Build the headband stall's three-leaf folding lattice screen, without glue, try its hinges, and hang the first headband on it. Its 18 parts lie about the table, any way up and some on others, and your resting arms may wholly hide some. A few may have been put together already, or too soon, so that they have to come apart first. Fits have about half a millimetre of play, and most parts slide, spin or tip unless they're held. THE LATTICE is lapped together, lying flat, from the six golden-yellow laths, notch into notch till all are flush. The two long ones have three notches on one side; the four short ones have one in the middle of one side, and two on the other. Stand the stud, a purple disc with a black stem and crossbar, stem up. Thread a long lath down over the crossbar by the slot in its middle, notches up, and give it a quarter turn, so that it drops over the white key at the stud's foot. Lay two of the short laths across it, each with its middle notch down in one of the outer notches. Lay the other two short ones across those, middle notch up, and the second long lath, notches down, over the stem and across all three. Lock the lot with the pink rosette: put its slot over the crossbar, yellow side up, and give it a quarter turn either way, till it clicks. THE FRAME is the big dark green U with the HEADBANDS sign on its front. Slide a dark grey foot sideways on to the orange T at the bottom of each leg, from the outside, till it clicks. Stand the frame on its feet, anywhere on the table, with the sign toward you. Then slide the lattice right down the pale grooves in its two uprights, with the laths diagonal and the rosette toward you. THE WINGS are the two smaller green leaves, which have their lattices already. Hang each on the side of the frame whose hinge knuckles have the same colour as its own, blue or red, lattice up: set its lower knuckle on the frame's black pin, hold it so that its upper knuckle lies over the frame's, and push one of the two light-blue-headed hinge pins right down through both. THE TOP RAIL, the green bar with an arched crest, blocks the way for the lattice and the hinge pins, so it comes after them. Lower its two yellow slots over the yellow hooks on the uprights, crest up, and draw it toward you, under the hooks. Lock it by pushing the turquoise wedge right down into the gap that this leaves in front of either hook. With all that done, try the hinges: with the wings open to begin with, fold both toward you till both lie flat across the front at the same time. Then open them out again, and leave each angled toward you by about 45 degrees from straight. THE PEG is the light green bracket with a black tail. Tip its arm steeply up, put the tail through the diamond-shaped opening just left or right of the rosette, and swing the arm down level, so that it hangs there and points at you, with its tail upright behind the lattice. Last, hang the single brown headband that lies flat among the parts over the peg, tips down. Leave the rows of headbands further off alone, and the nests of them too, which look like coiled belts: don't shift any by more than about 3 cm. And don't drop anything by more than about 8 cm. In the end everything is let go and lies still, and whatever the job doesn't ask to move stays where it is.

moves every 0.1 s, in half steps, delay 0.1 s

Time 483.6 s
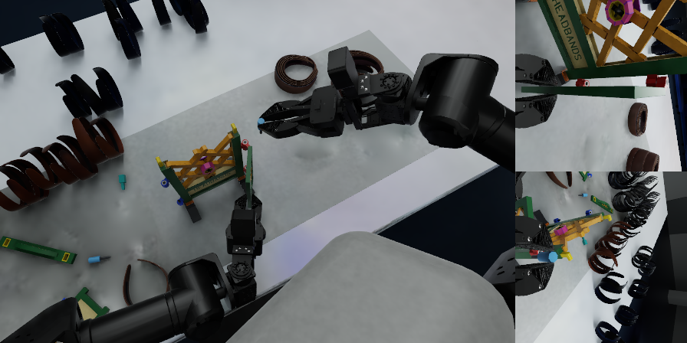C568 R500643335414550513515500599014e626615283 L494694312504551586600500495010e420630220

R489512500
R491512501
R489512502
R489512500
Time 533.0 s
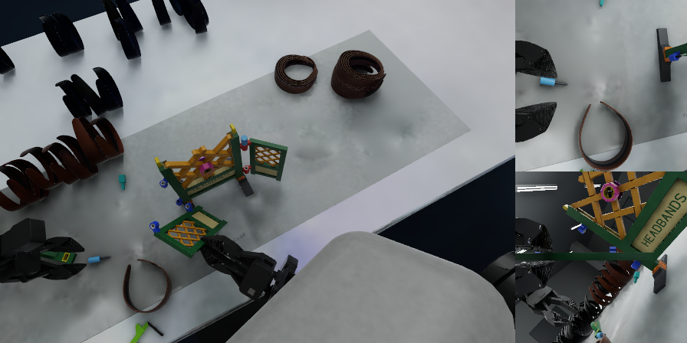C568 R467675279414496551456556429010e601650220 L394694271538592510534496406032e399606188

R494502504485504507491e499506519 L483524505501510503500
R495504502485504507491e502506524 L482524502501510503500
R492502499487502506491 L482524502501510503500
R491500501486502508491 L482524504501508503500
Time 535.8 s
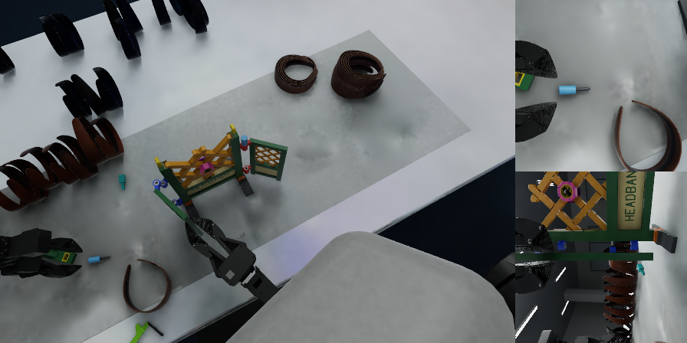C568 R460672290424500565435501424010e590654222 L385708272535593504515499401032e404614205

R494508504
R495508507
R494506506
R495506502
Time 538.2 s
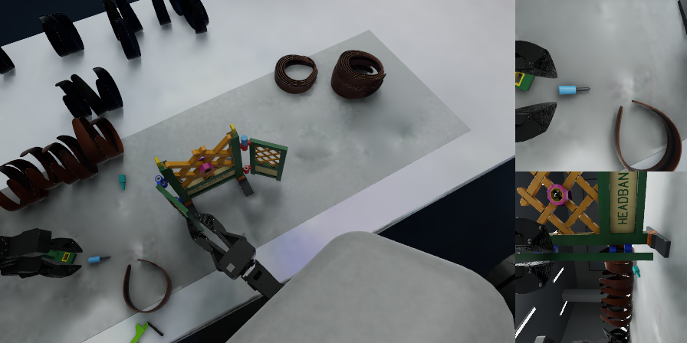C568 R460675293423501564436499423010e589654224 L385708272535593504515499401032e404614205

R501510504e493498489
R502510505
R503508503
R501508503
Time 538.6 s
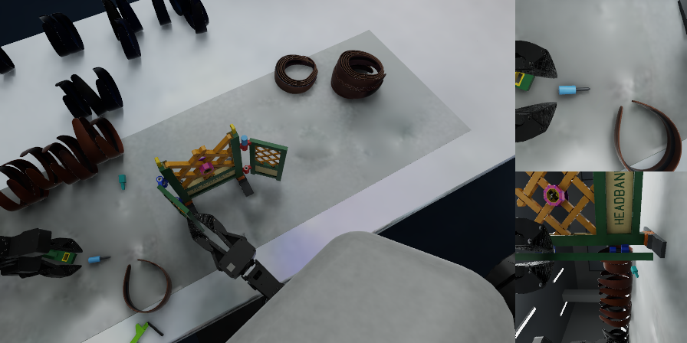C568 R460677293423501564436499423010e588654223 L385708272535593504515499401032e404614205

R501508503
R499508502
R499508502
R499508502
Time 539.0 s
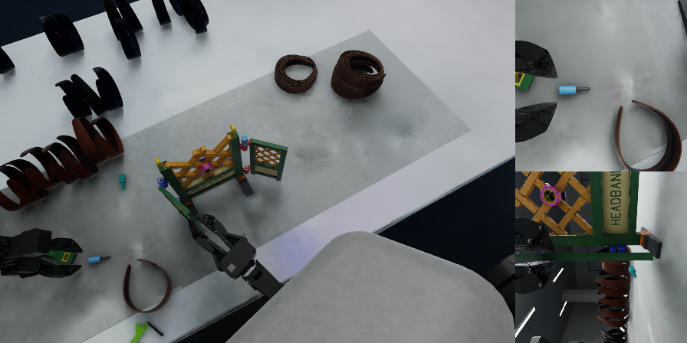C568 R460678293423501564436499423010e588654223 L385708272535593504515499401032e404614205

R499508502
R501504503
R501502503
hold
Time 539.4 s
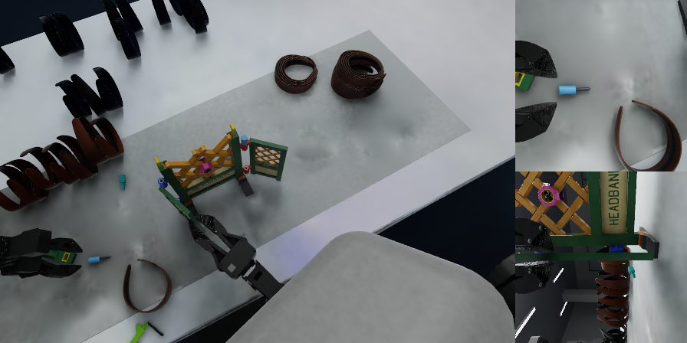C568 R460679293423501564436499423010e587654224 L385708272535593504515499401032e404614205

hold
L506512500502494501500
L510522502502488501500
L513528494498492499500
L511524498
L509522499
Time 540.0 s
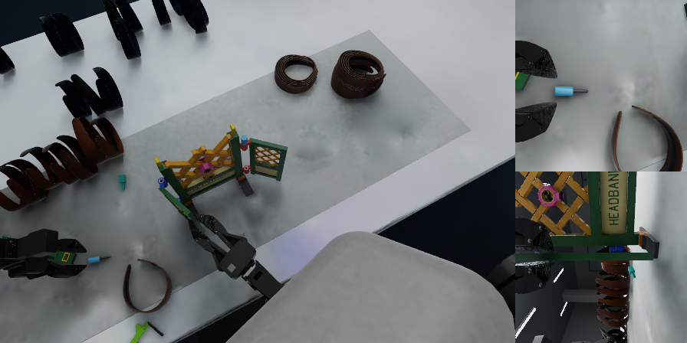C568 R460679293424501564436499424010e587655224 L386711273535594507521500402032e404615203

L505516498
L503512497
L505512498
L505514498
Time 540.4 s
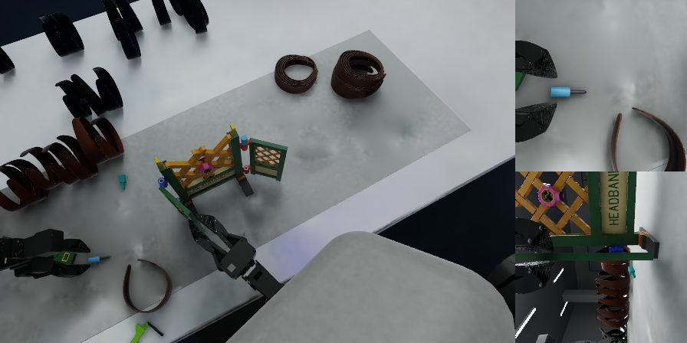C568 R460679293424501564436499424010e587655224 L387714273535594507521500402032e405616205

L506514496
L505512498
L505512498
L505510498
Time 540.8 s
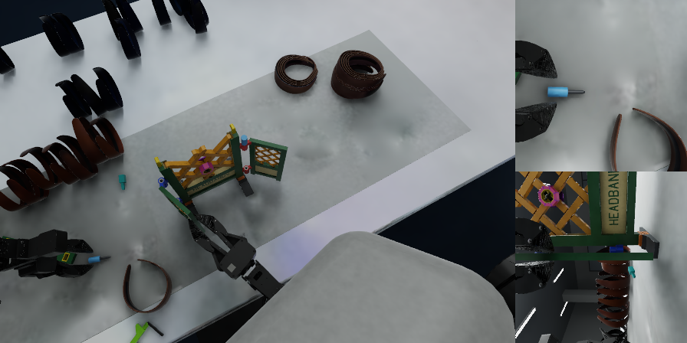C568 R460679293424501564435499424010e587655224 L388716273535594507521500402032e406617205

L503506497500500500468
L501504496500500500468
L501502496500500500478
L499502496500500500488
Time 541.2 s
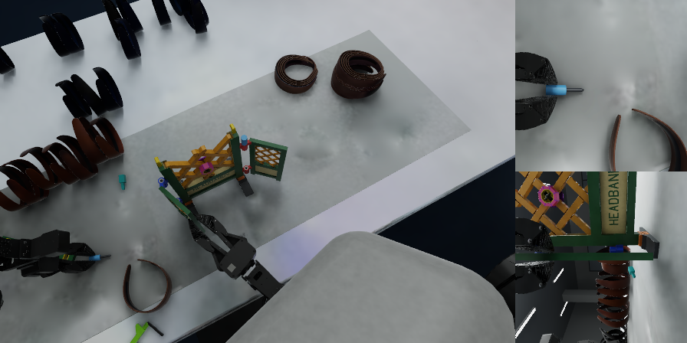C568 R460679293424501564435499424010e587655224 L388717273535594507521500402013e406618205

L499502496500500500488
L499502496498500499488
hold
hold
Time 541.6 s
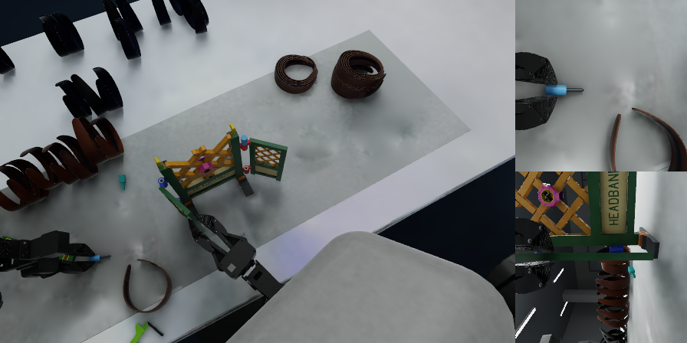C568 R460679293424501565435499424010e587655224 L388717273535593507521500402013e406618205

hold
hold
L500470500503504503490
L502440501506508506490
L504430506516518510490
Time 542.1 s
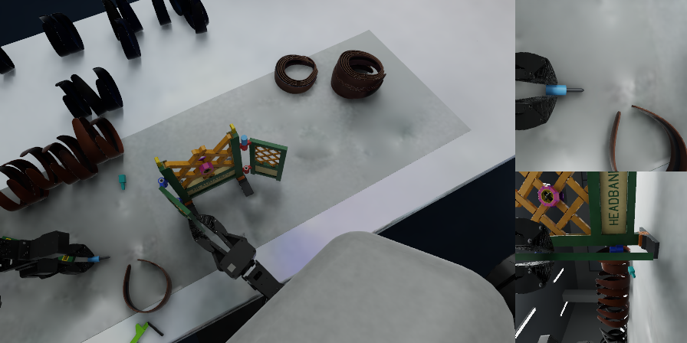C568 R460679293424501565435499424010e587655224 L388714272533594507519500402013e404616202

L507436509520526514490
L510444508522530515490
L512444509522530515490
L512444509522528515490
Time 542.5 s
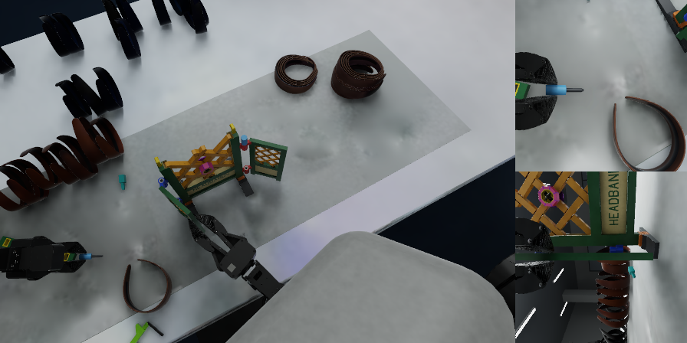C568 R460679293424501565435499424010e587655224 L389702273525596514500515401013e400608191

L514442509522528515490
L517442511522530516490
L519442511522530516490
L522442515522530515490
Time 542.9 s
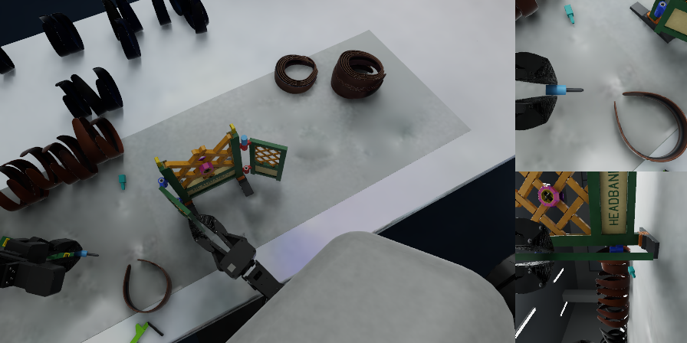C568 R460679293424501565435499424010e587655224 L391692274518595524478528407013e398602183

L520440514522528515490
L524440515522528515490
L526440516522530516490
L527442518522530516490
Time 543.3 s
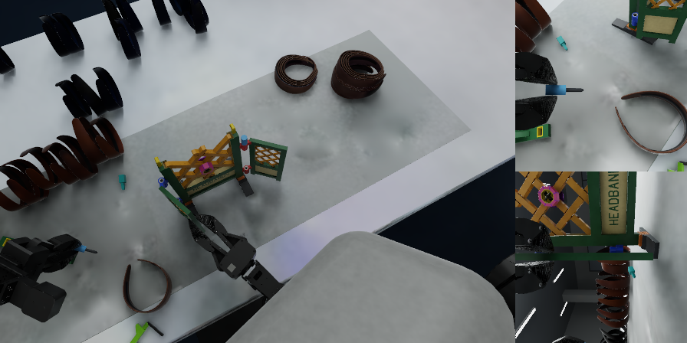C568 R460679293424501565435499424010e587655224 L395682276513593535456537418013e398596176

L529442519522528515490
L530444517522528515490
L532446518522530515490
L533448521522530516490
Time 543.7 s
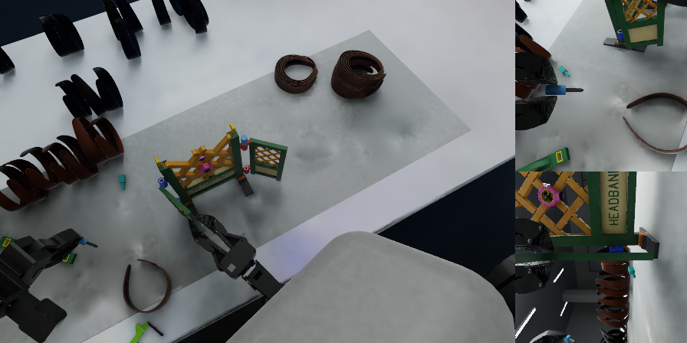C568 R460679293424501565435499424010e587655224 L401672280511588546436542436013e398591171

L535448521522530516490
L537450520522530515490
L537450520522528515490
L539454521522528516490
